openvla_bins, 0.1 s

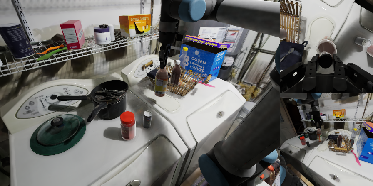R 119 -150 709, -2 81 58, -42 52 -74, 29. Camera 561, 2 -81 -59

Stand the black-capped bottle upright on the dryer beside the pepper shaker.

119 139 127 127 122 124 1
